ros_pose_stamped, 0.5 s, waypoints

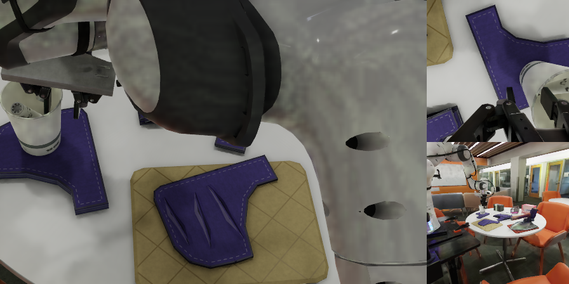R 630 322 108, -2 11 -99, 9 99 11, 38. Camera -14 191 871, 60 -9 -79, -5 -100 8
pose: {position: {x: 0.6301, y: 0.3225, z: 0.1079}, orientation: {x: -0.043, y: -0.997, z: -0.055, w: 0.010}}
gripper: {position: 0.0380}

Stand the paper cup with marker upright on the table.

pose: {position: {x: 0.6348, y: 0.3252, z: 0.1066}, orientation: {x: -0.042, y: -0.997, z: -0.059, w: 0.000}}
gripper: {position: 0.0003}
